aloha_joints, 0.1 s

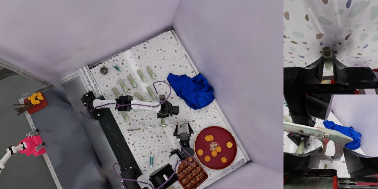R joints 1 118 53 64 -62 -19, 460 -150 123, 45 89 -1, 85 -42 30, 69. L joints -38 149 135 -76 -1 -103, 383 -35 14, 1 0 -100, 91 -41 1, 25. Camera 219 -13 1434, 9 13 -99, 84 -54 0
[-0.659, 2.597, 2.364, -1.324, -0.011, -1.802, 0.28, 0.020, 2.056, 0.922, 1.119, -1.088, -0.323, 0.78]

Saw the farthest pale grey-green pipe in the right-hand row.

[-0.661, 2.594, 2.416, -1.379, -0.013, -1.808, 0.00, 0.034, 1.980, 0.943, 1.003, -1.078, -0.346, 0.34]
